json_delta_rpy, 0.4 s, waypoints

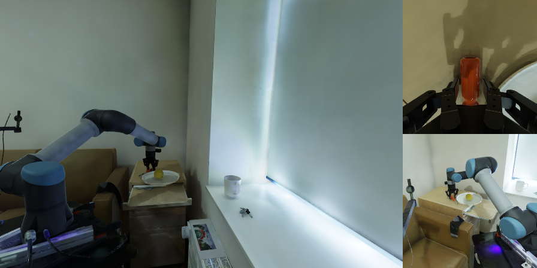R 751 376 62, -1 0 -100, 26 -97 0, 39. Camera -195 -844 549, 79 60 -13, 61 -79 2

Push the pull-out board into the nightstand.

{"arm": {"position": {"x": 0.4, "y": 0.0, "z": 37.7}, "rotation": {"roll": -0.1, "pitch": 0.0, "yaw": 0.0}}}
